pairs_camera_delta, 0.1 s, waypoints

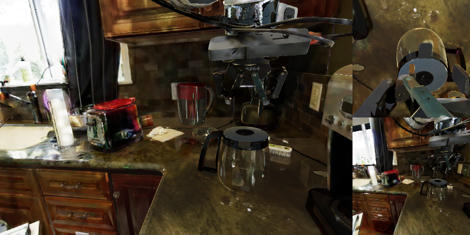R 160 -17 431, 15 85 51, -94 -4 34, 55. Camera 371, -6 -96 -28

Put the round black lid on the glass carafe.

done
